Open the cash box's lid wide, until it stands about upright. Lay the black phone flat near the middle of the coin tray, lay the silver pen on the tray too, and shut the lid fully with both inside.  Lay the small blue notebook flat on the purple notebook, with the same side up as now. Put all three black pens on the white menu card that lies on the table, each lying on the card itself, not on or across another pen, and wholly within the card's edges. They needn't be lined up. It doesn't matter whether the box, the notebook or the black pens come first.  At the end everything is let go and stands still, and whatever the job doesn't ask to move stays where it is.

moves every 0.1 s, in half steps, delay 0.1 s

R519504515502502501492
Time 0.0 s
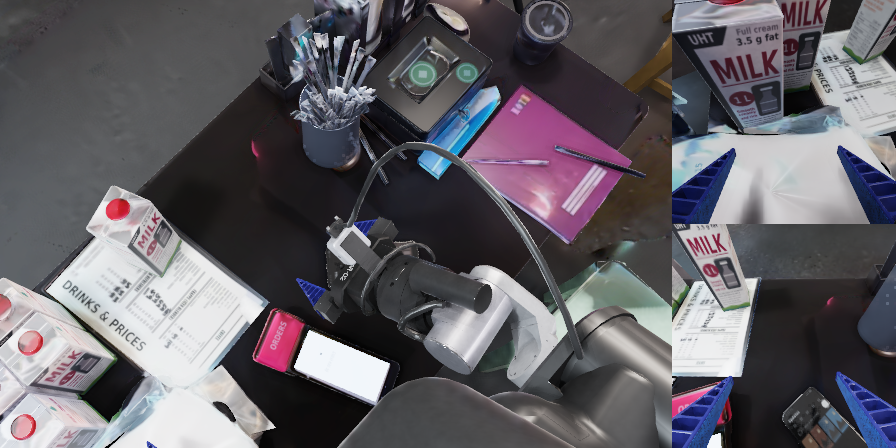C571 R493728319430555546557504582104e594686247 L423733242452559565579497561103e500688149

R537506531503504502492
R567516554506506502479e564468535
R583518569508508506482e575458543
R600524577508508503472
R604524581508510503480
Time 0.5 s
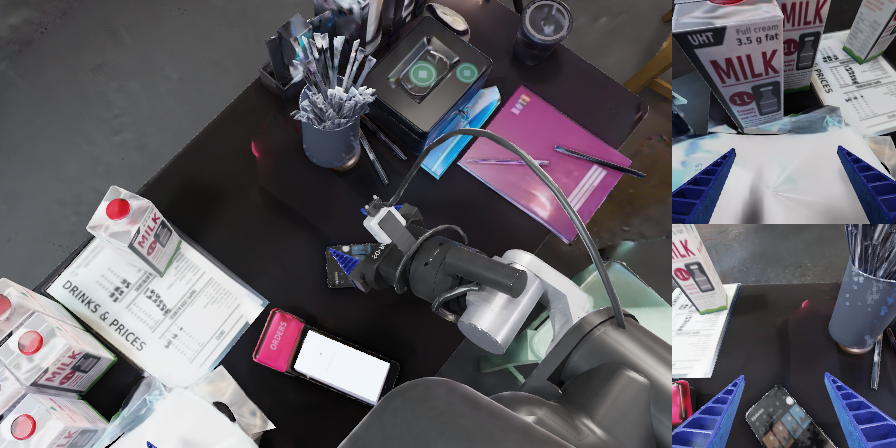C571 R508730332430548552561504579072e606679255 L423733242452559565579497561103e500688149

R605524584506508502472
R603526582504508501480
R605524584504506501472
R604524581504504501481
R604526581504504498477
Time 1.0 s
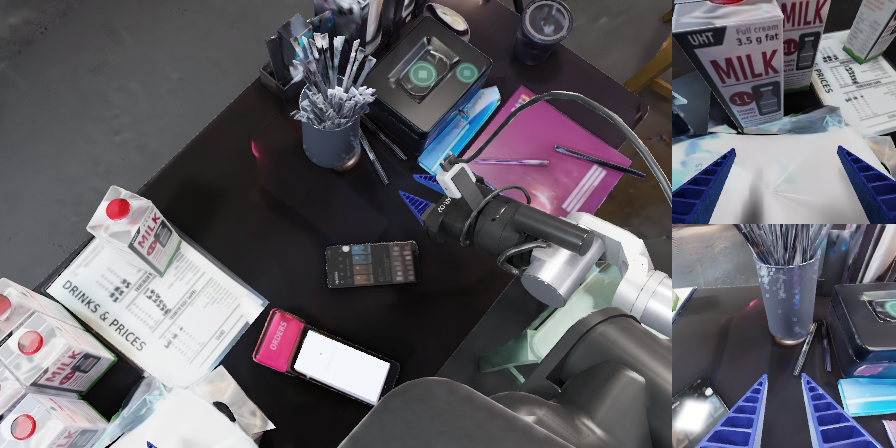C571 R534735354431542559565502576027e617664272 L423733242452559565579497561103e500688149

R603528580503506500485
R601526581504506501487
R603526580504506501494
R593522572504504501500
R584520565506504499500
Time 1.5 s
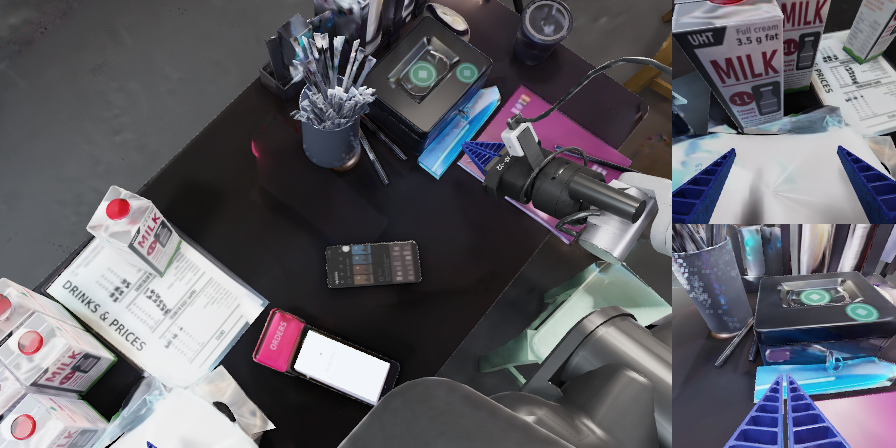C571 R559740374433538563569502572006e616655291 L423733242452559565579497561103e500688149

R559514548504504498494
R540510533503502500494
R516504515
R508504503
hold
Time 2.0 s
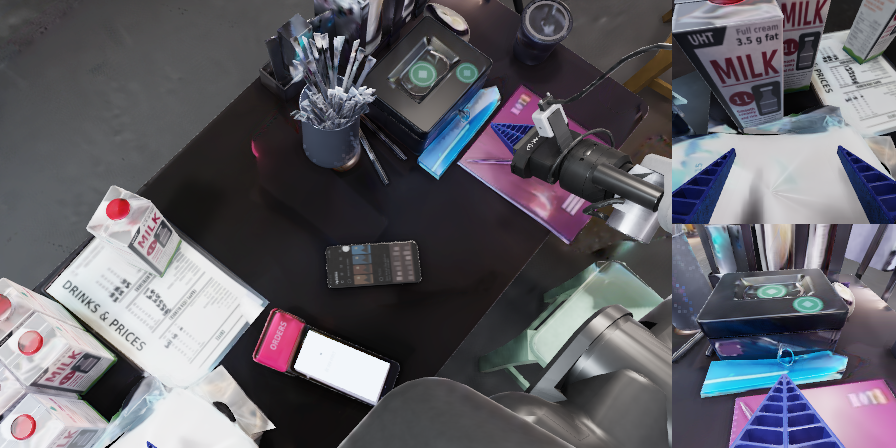C571 R568742381434537565570500571000e610659296 L423733242452559565579497561103e500688149

hold
R478506506502498501500
R456512511502496504500
R439514516505494506500
R434516520506494505500
R447512517505496504500
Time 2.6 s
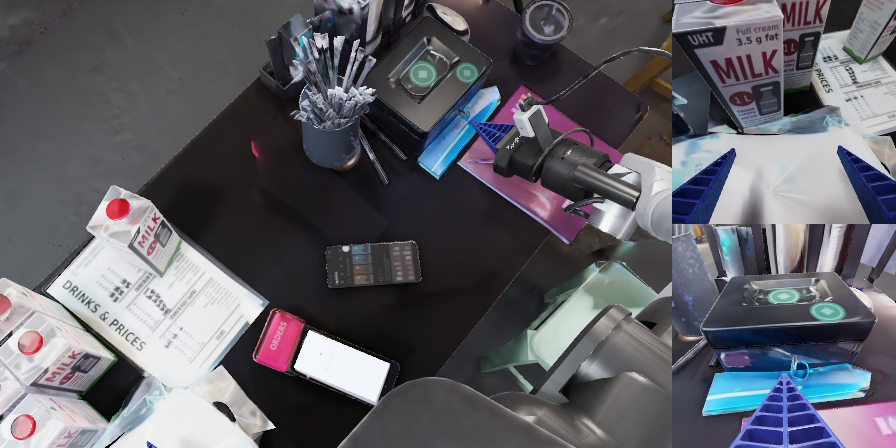C571 R557745384430533564567500574000e605664298 L423733242452559565579497561103e500688149

R462506513502498504500
R479504511
R485500509
R492496507
R494496505
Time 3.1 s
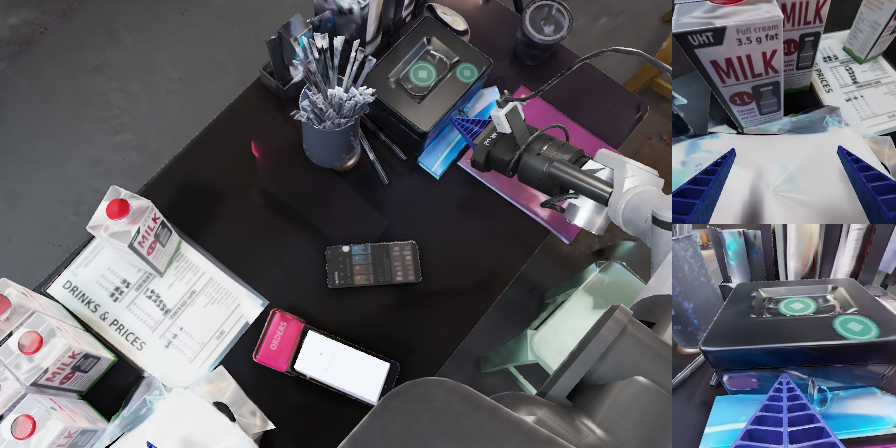C571 R551746386429531563567501574000e600667300 L423733242452559565579497561103e500688149

R494490505
R496486505
R498484506
R498484506
R496478505
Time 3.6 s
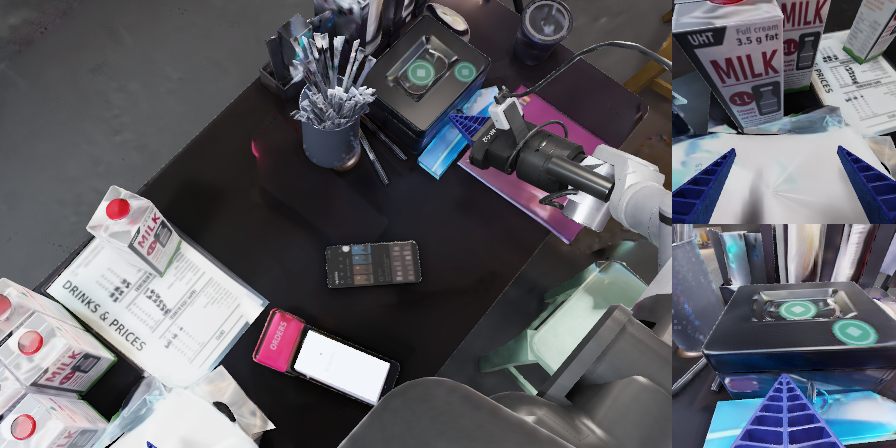C571 R550744387429532563567501575000e602665300 L423733242452559565579497561103e500688149

R496472505
R496480505
R498492503
hold
hold
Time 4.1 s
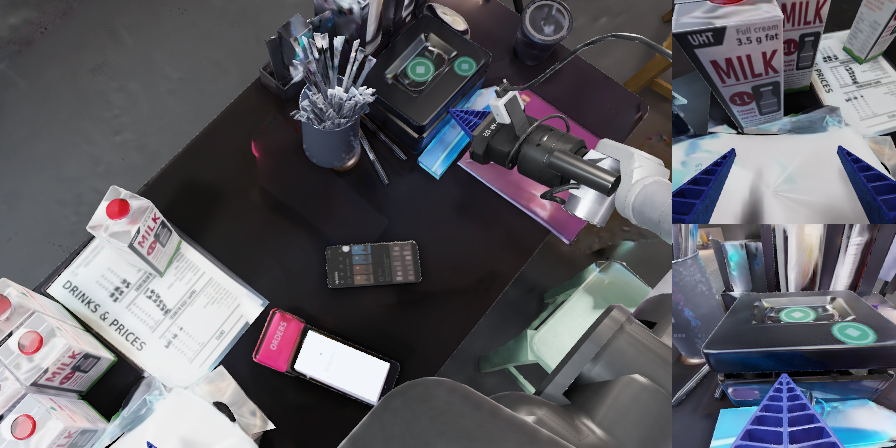C571 R550740388429532563567501575000e605661301 L423733242452559565579497561103e500688149

R493484509498500496500
R485468516495500494500
R474446528
R469440534
R465438541498502499500
R460436548497504498500
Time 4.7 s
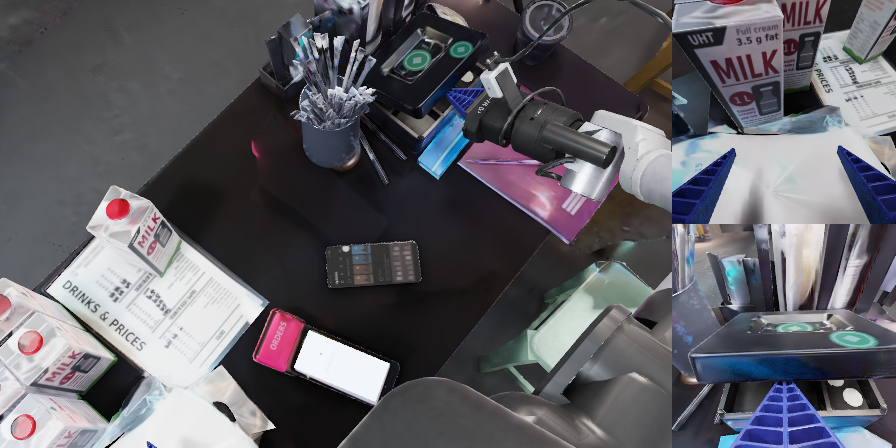C571 R544729395431536563568500574000e606653306 L423733242452559565579497561103e500688149

R452440552497504498500
R453446554496506495500
R454460553495506494500
R454468550495506496500
R463482545498504496500
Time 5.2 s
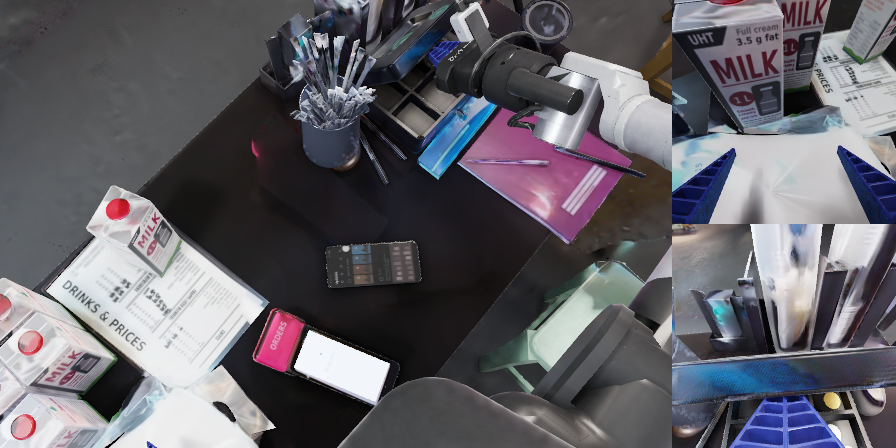C571 R533717408436542565572501570000e600644314 L423733242452559565579497561103e500688149

R469488540498504496500
R477494533
R479494527
R483498522
R482498519
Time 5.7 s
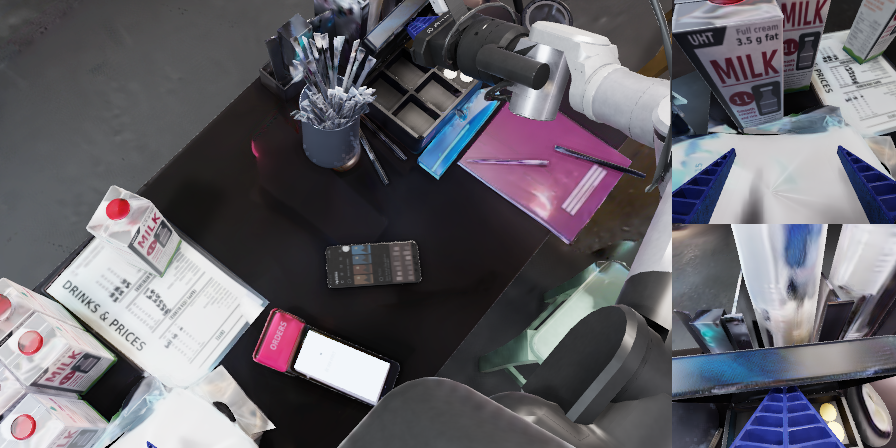C571 R526715416438543566573501568000e592643320 L423733242452559565579497561103e500688149

R490500513
R498500503
hold
hold
hold
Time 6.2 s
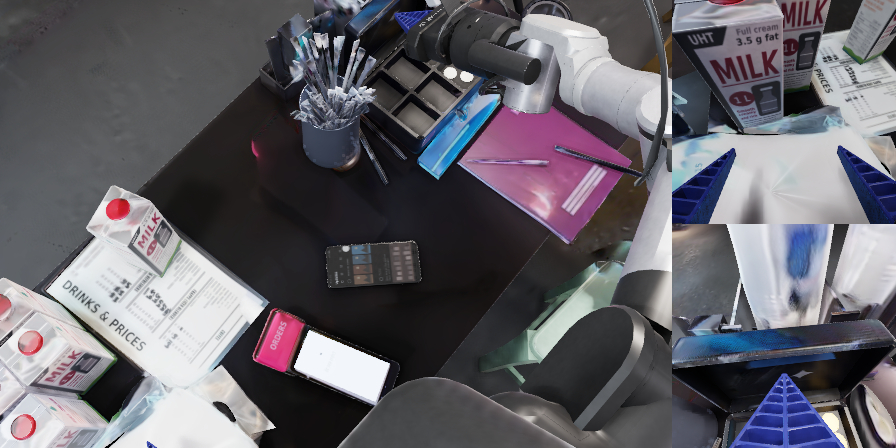C571 R525715418438543565573501569000e590642320 L423733242452559565579497561103e500688149

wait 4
R519504482497498498500
R537508465496494495500
R542514446495490494514
R537518433493486492507
R514526407493480489520
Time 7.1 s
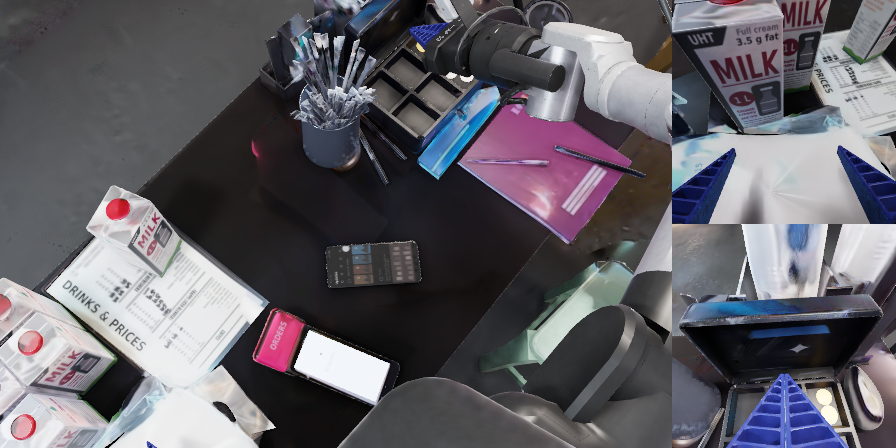C571 R533717408436549560568499573009e597637318 L423733242452559565579497561103e500688149

R491532387494476485516
R478536372493472479531
R481536368495470474522
R481536368500468464532
R481536368503466457522
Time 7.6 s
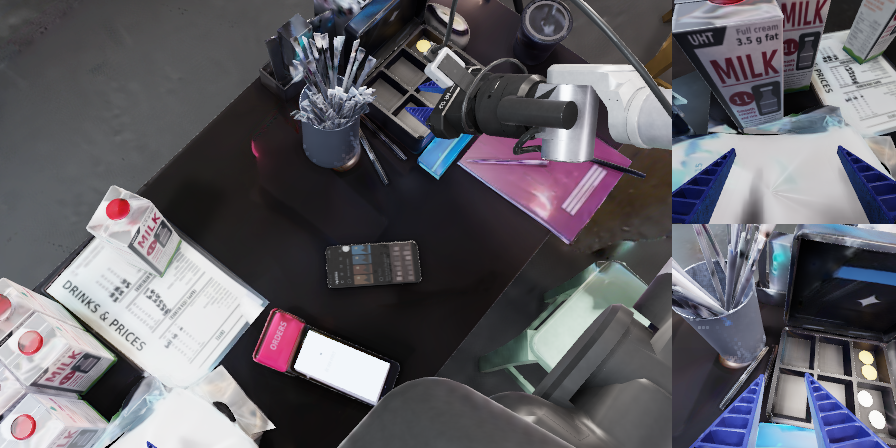C571 R531726377438566542546487588052e604629314 L423733242452559565579497561103e500688149

R476532370500464457528
R478532369496464459518
R477532366490466467521
R476532365482468474513
R478534369473472479514
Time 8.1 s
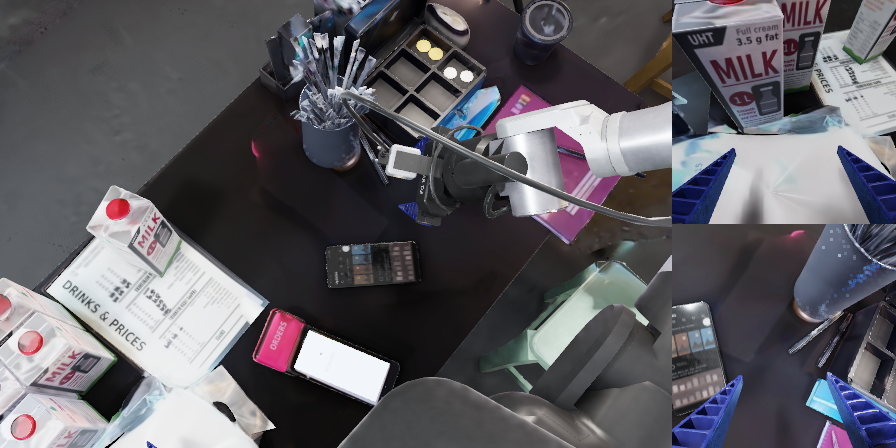C571 R527736344454586521511482598091e601627316 L423733242452559565579497561103e500688149

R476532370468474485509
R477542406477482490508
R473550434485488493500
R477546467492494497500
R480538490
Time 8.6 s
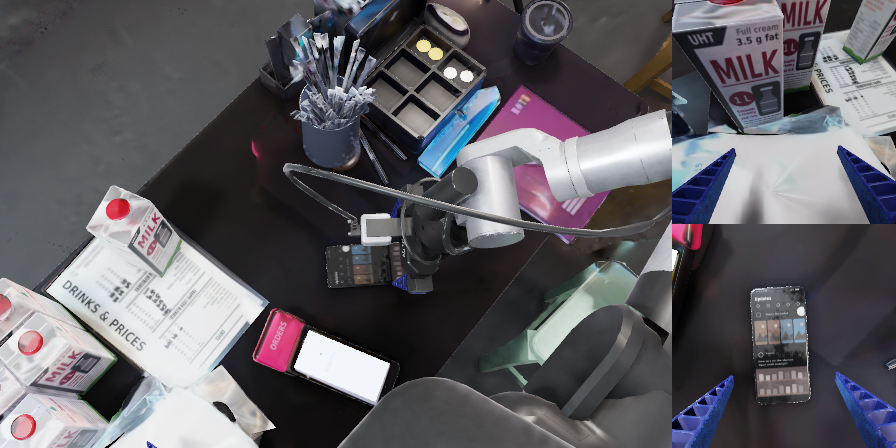C571 R522746322461592498495500600102e597636318 L423733242452559565579497561103e500688149

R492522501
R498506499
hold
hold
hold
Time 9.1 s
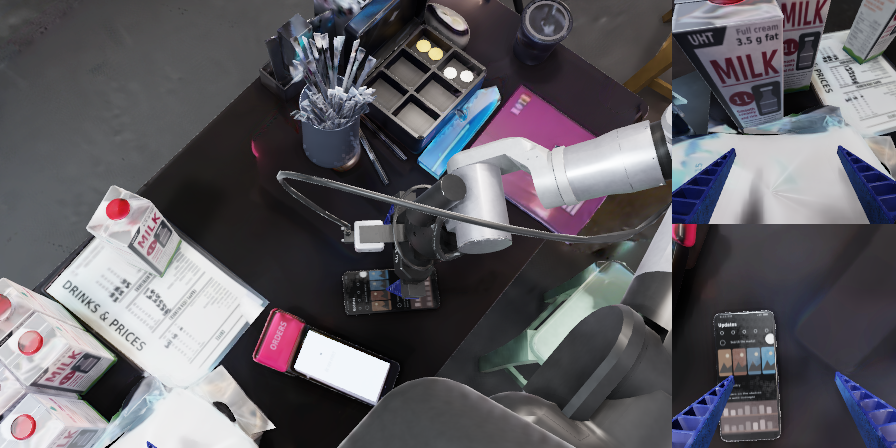C571 R521749322461592498495500600102e596640318 L423733242452559565579497561103e500688149

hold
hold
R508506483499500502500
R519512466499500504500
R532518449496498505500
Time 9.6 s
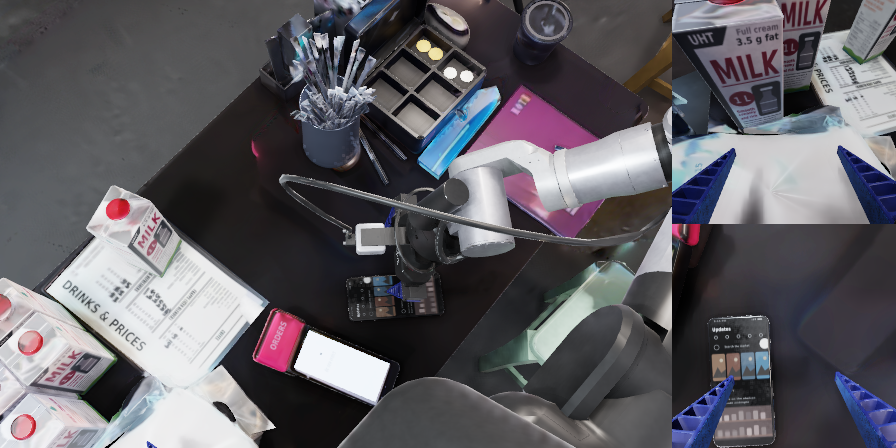C571 R522750319460591498495499600102e598641317 L423733242452559565579497561103e500688149

R537520440498498506500
R526514457
R516514467
R506518476498500503500
R503524480
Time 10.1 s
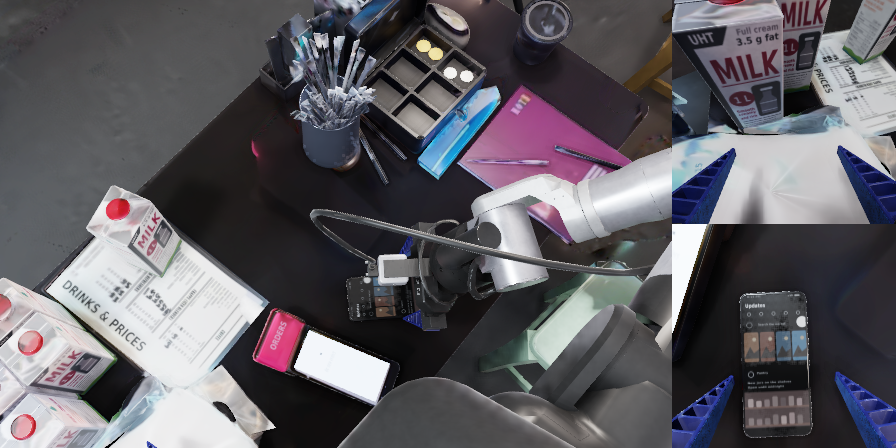C571 R528754309456590497494500600102e602643313 L423733242452559565579497561103e500688149

R501528493
R497520500
R497510500
R496504502502500501460
R497502500500500500460
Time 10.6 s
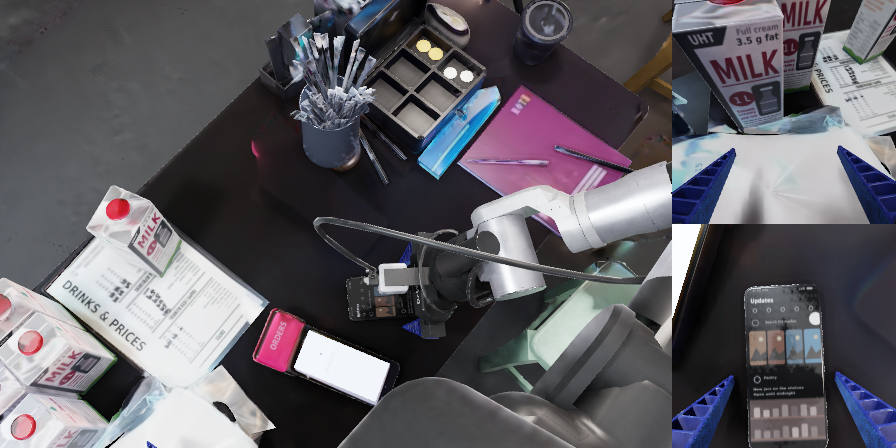C571 R527758308456590497493500600089e602646312 L423733242452559565579497561103e500688149

R500500500500502500460
R502500501500500500460
R501500498500500500460
R500500500500500500460
R500480500
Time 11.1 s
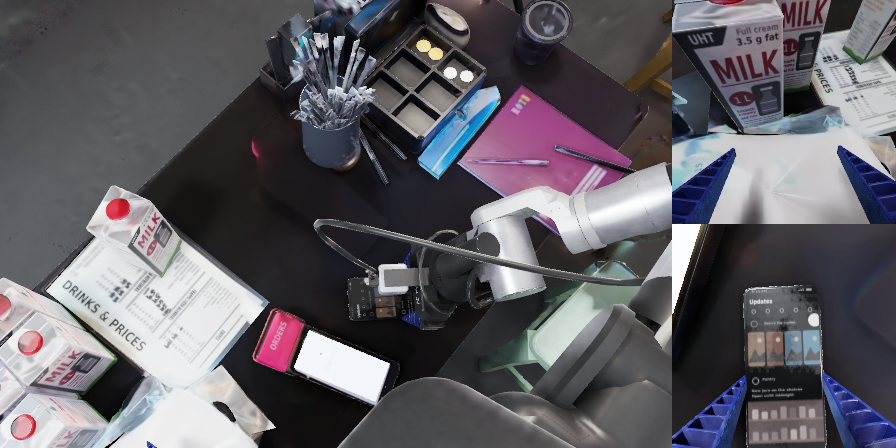C571 R528759308456590497493501600074e603645312 L423733242452559565579497561103e500688149

R500458500
R497454500
R497462498
R498480499
R499492502
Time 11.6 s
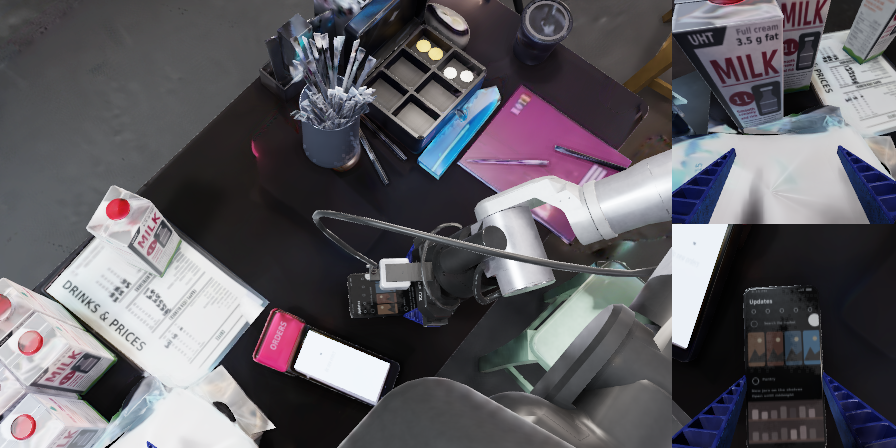C571 R527750308456590497493501600074e603640313 L423733242452559565579497561103e500688149

hold
hold
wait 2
R500486513499512502490
R503472525499524502490
R507458546500538503490
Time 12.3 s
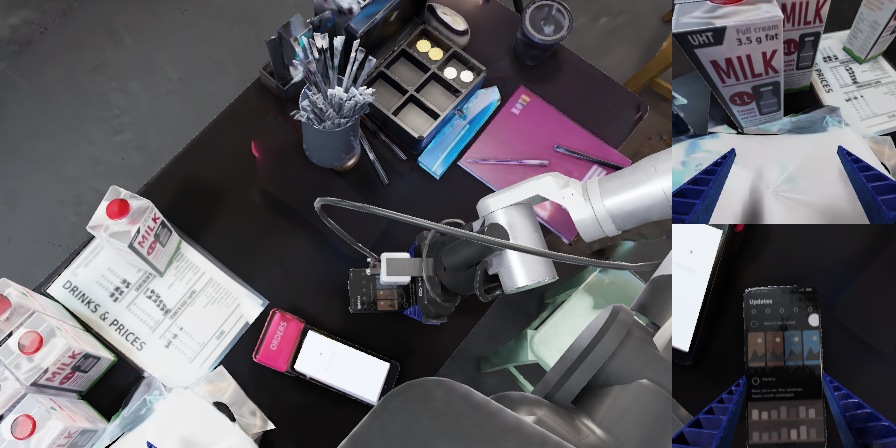C571 R528747310456590500503502600074e604636313 L423733242452559565579497561103e500688149

R510450559499550504490
R515454572499554504490
R520460579500556503490
R527472586500556503490
R528482588499558504490
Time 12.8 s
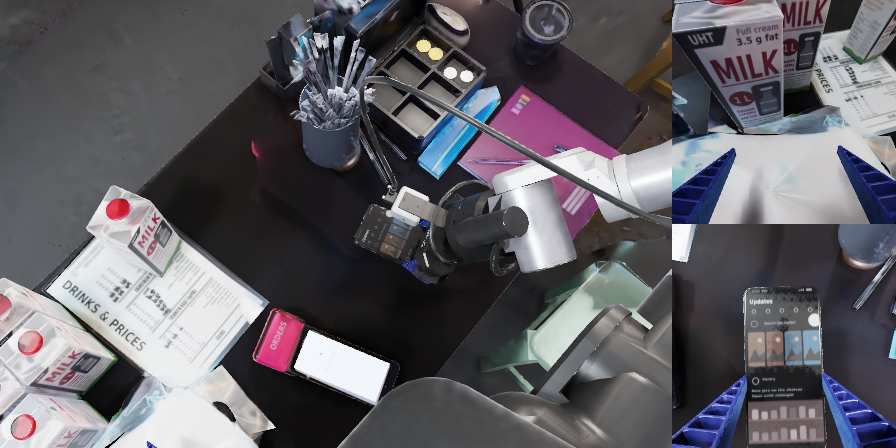C571 R532737329458588521551504586074e607628311 L423733242452559565579497561103e500688149

R535494593498560503490
R536500597498560503490
R537500599500562503490
R535498598500564503490
R534498597499564504490
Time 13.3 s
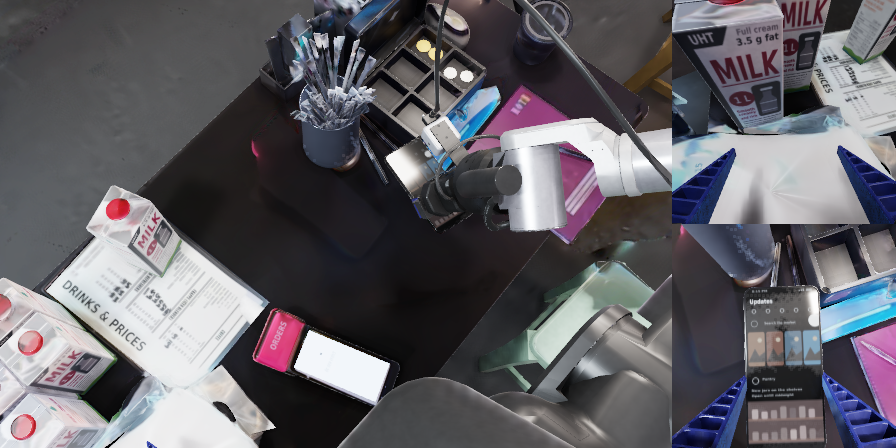C571 R541736352473588539589508544074e607632311 L423733242452559565579497561103e500688149

R534498600501564506490
R531496600501562506490
R528496598499560504490
R516496596499560504490
R506498593499560504490
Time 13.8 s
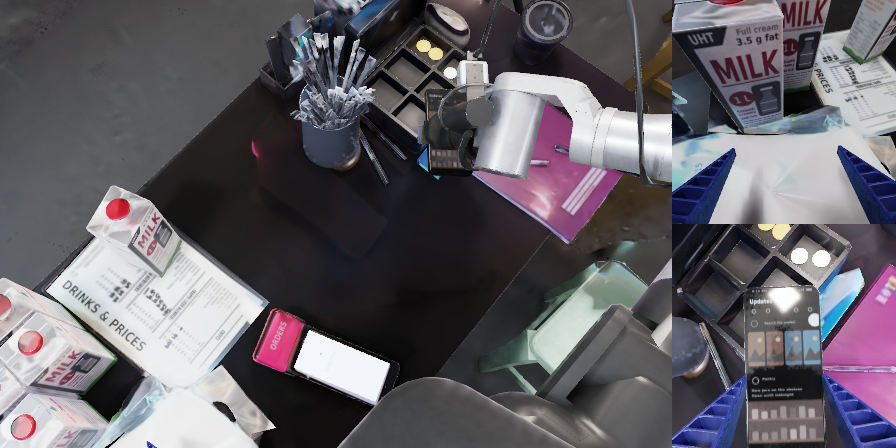C571 R549736377495588548599512489074e600644313 L423733242452559565579497561103e500688149

R489498590499560504490
R479496590499562504490
R464496579499556504490
R462498569500550503490
R468498548500536503490
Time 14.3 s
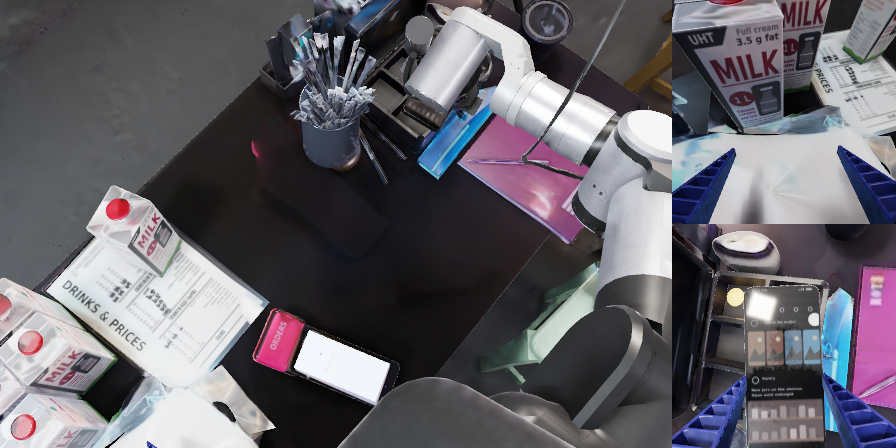C571 R542736398515589544580515442074e577656320 L423733242452559565579497561103e500688149

R481496531499524502490
R496498515498512499490
R499500504
R504500501
hold
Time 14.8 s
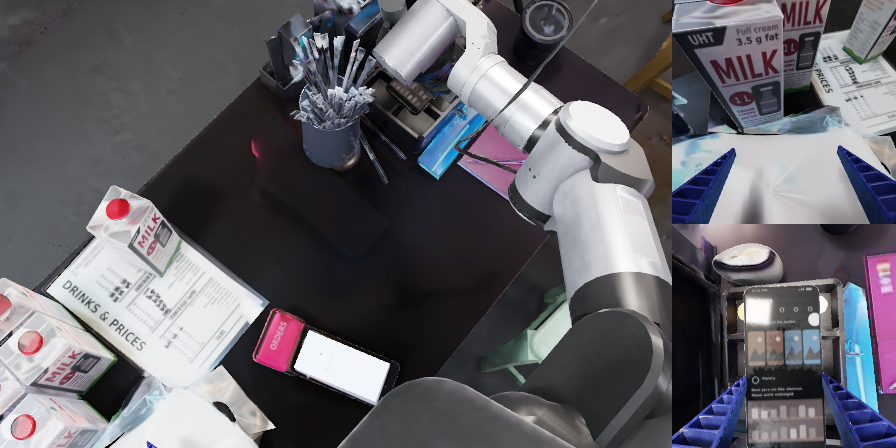C571 R540736401519589541573515434074e563656322 L423733242452559565579497561103e500688149

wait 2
R498512503
R494524508
R491528505
R495522506500502500490
R499514504
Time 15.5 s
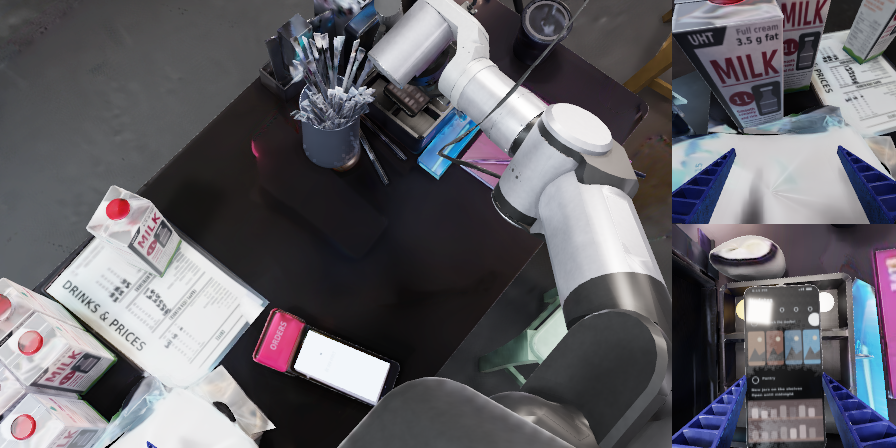C571 R538741403519589541573515434074e559657322 L423733242452559565579497561103e500688149

R500508503
R500504503503502500515
R497502500502500501515
R498502499500500500513
hold
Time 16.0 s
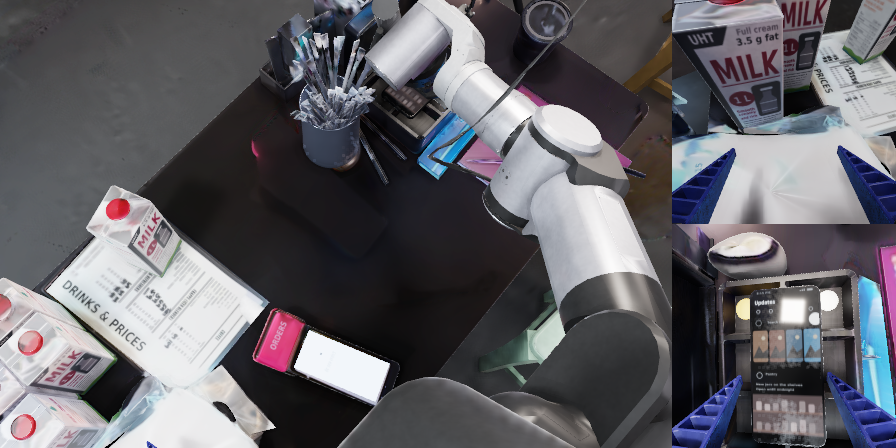C571 R538741403520589542573515433088e557657322 L423733242452559565579497561103e500688149

hold
hold
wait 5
R508480493
R515458487
R534464473497514500491
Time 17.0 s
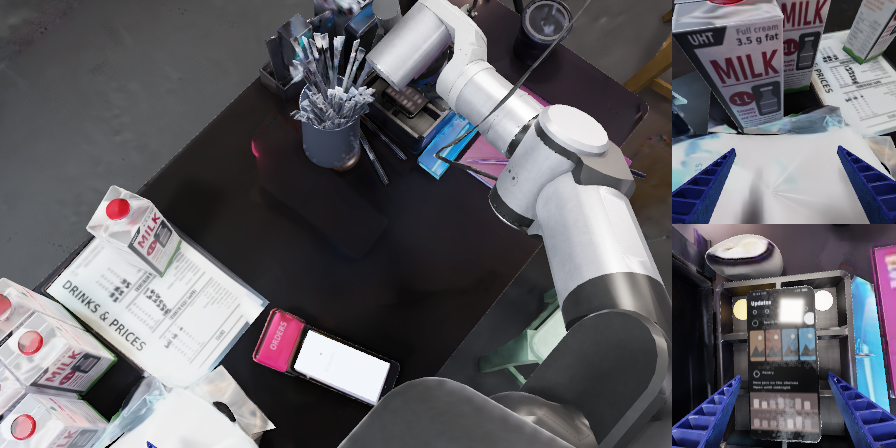C571 R540738402521589542572515433088e561657322 L423733242452559565579497561103e500688149

R542484459493526502491
R560502443490540503481
R573508432489552501485
R578514426486556502477
R579514427488558503483
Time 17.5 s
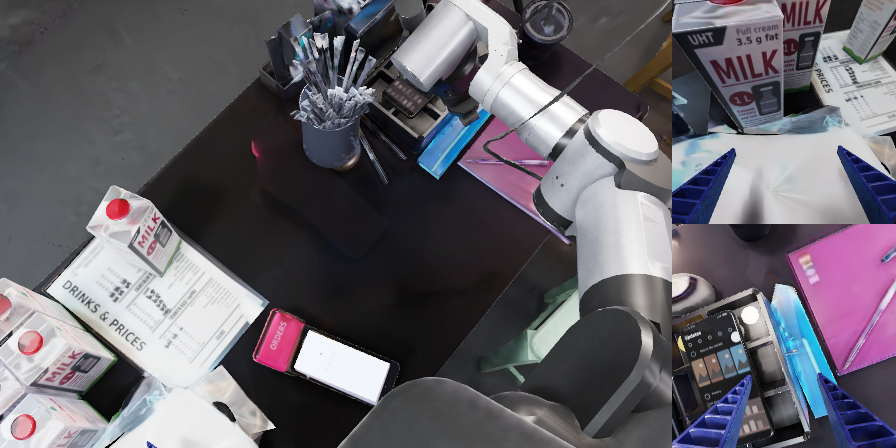C571 R556738386531592523539509409059e574658320 L423733242452559565579497561103e500688149

R581514428488556503477
R579514427488556503484
R566528447492542501486
R554542463494526501493
R533544480496512502500
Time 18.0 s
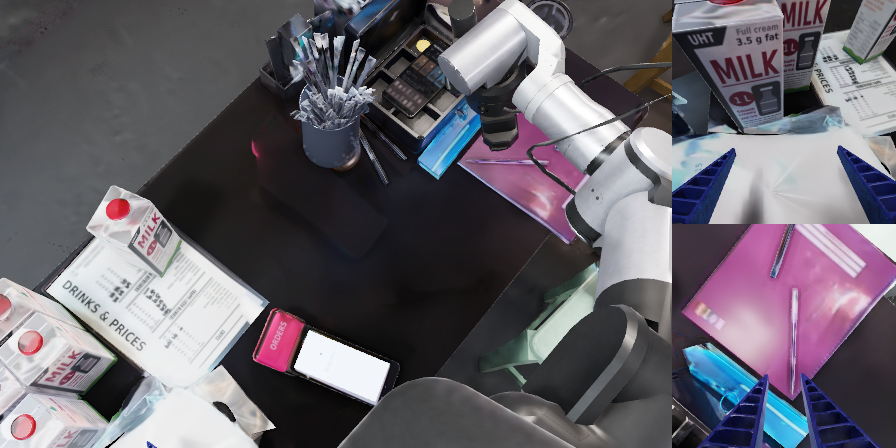C571 R573744371534594501499501400031e582660316 L423733242452559565579497561103e500688149

R521536493
R508520499
R503504500
hold
hold
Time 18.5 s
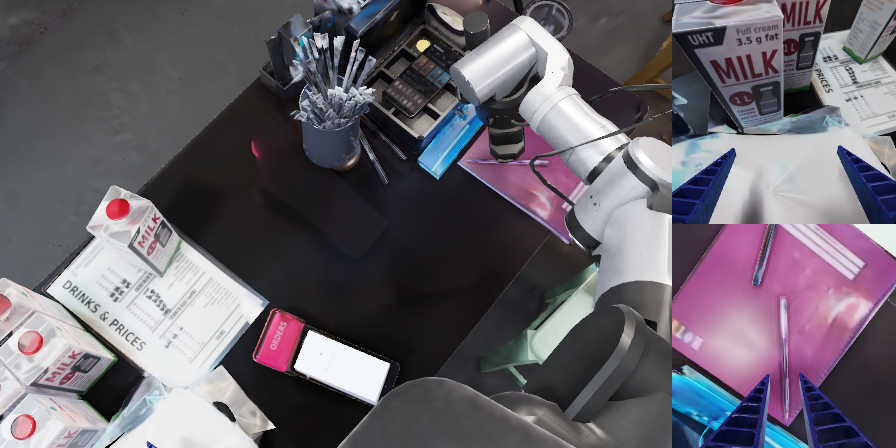C571 R576749370534594499497500400031e582663315 L423733242452559565579497561103e500688149

R507516501500502500500
R512532501501504498500
R510536497
R507530498
R506518499
R503510500
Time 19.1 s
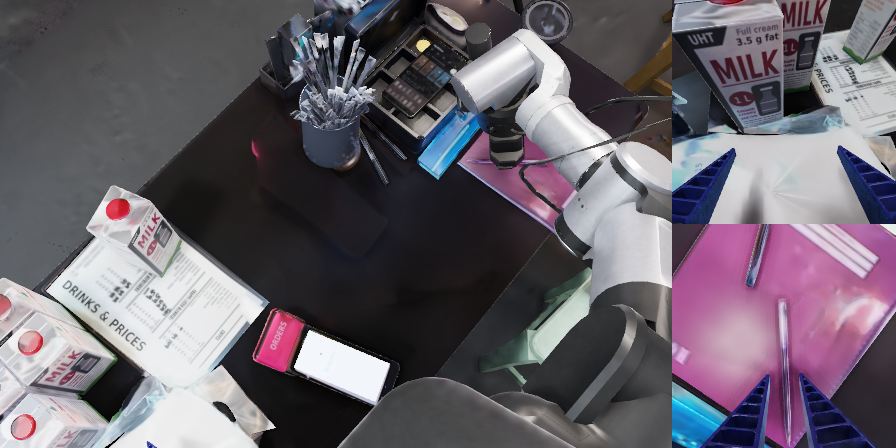C571 R578757370535594499495501400031e580665315 L423733242452559565579497561103e500688149

R500504503500500500469
R499502502500500500469
R499500502500500500483
R498500499500500500494
R498500499500498500494
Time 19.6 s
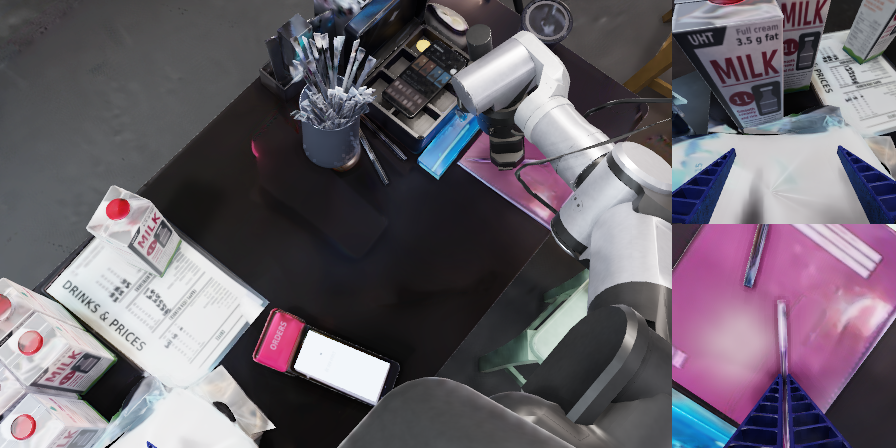C571 R578757370534594499495501400007e580665315 L423733242452559565579497561103e500688149

R500500500500498500494
R500478500
R500458500
R499454504
R499462502
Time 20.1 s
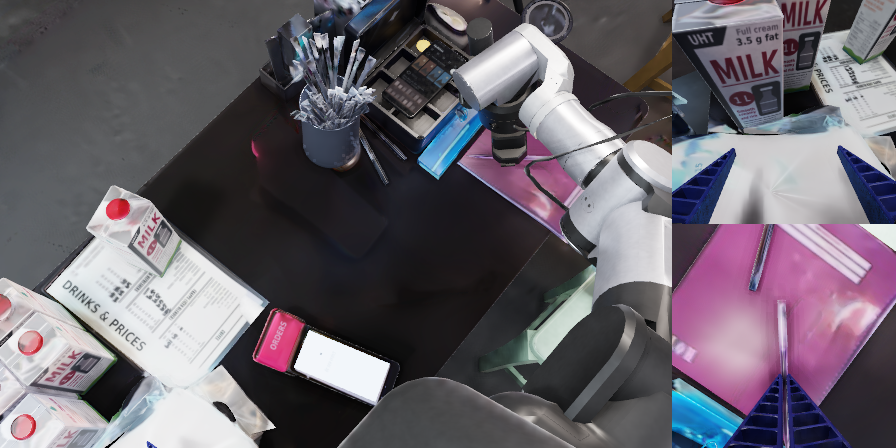C571 R578751370535594499496501400007e582663315 L423733242452559565579497561103e500688149

R500480500
R500494500
hold
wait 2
R488492509502490501494
R477486520506480502494
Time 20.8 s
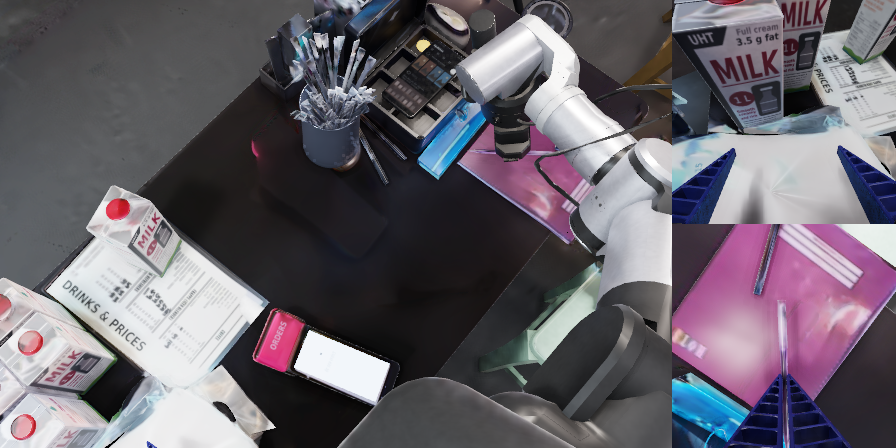C571 R577748371534594500498501400007e584662315 L423733242452559565579497561103e500688149

R460478535510466503494
R451474543514454505494
R441470550515448507494
R438470553515446507494
R437474558517444508494
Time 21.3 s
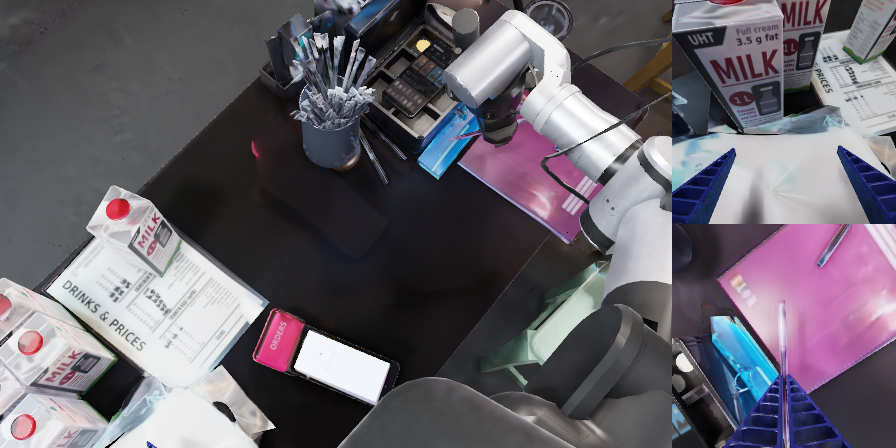C571 R564742382524594523537513408007e586660315 L423733242452559565579497561103e500688149

R439478559517444508494
R445486551514452505494
R450488548512460504494
R464500533508474503494
R478514518505486504494
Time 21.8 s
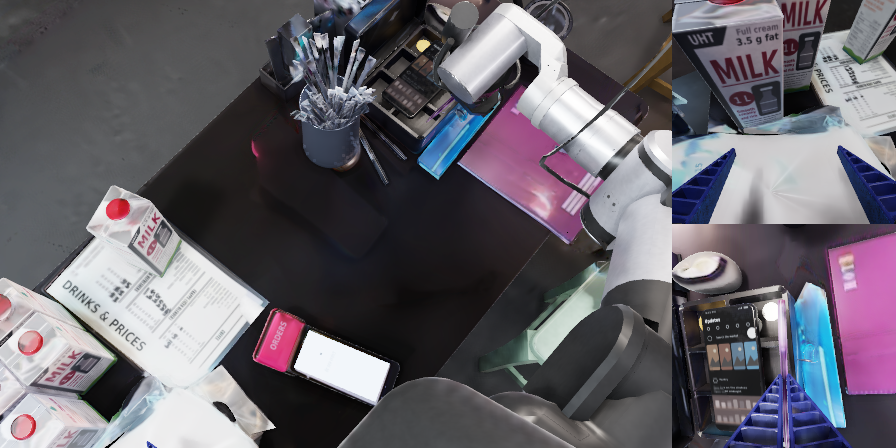C571 R551738395507591541569525432007e585660316 L423733242452559565579497561103e500688149

R488524509502494501494
R492526507
R495518506
R498510503
R499502502503498500514
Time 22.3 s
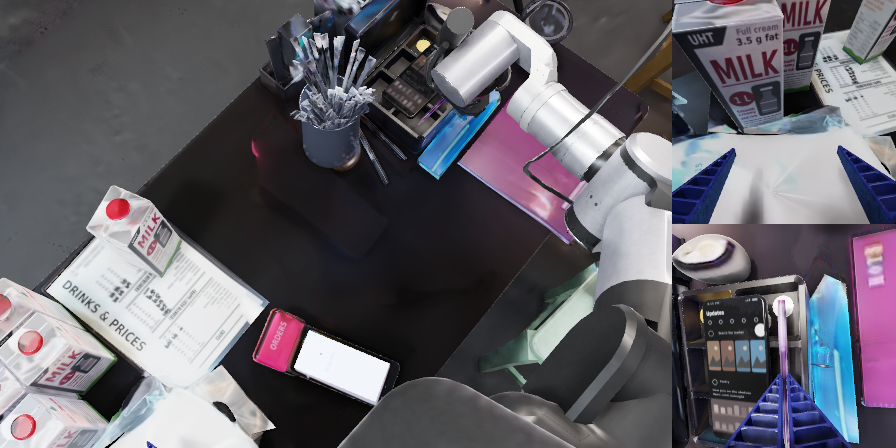C571 R550743396505591541570526434007e582661316 L423733242452559565579497561103e500688149

R497500500500498500511
R500500500500498500508
hold
hold
hold
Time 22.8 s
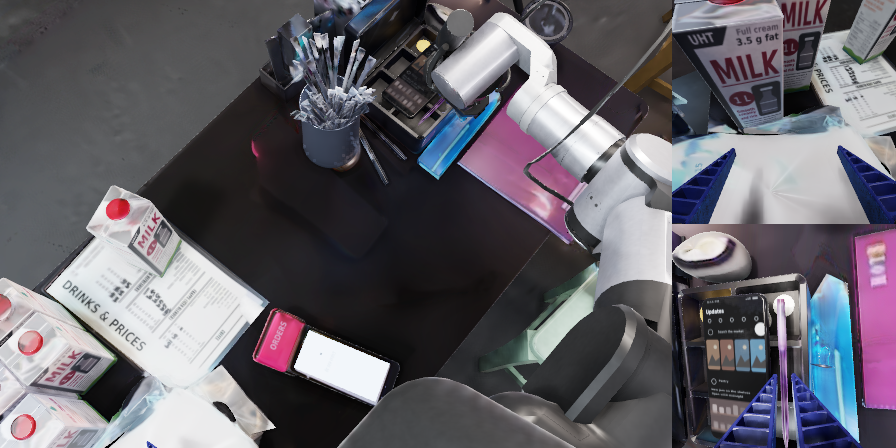C571 R549743396505591541571526435017e583661316 L423733242452559565579497561103e500688149

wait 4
R498476493
R494452485502500501500
R474428505510500510513
R457418523515500519513
R443402544523500526524
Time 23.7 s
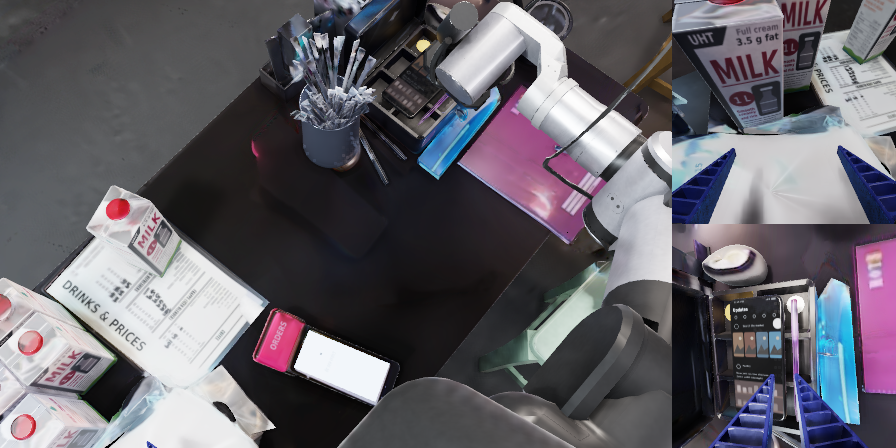C571 R545730397499588547569535437028e587659315 L423733242452559565579497561103e500688149

R434394555526500528518
R437398555526500528524
R441404553525500527515
R456432537517500521513
R470456522510500513507
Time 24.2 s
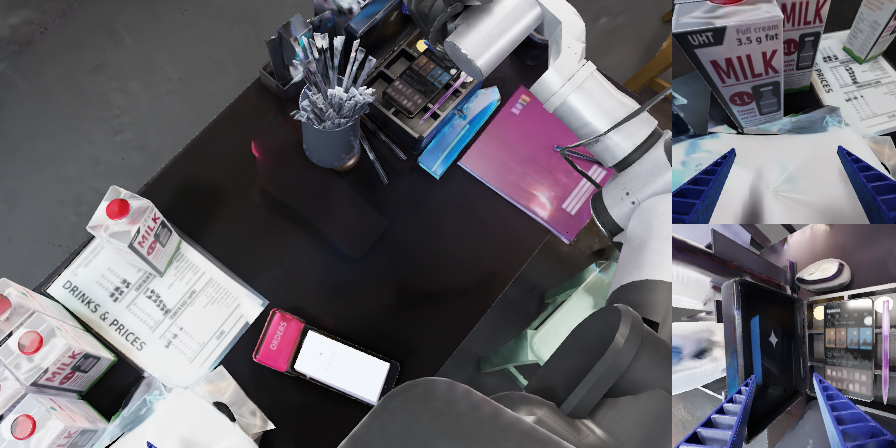C571 R530706410480573565558562447062e589656316 L423733242452559565579497561103e500688149

R485482509504500505500
R493492502
hold
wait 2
R482508514
R464514530
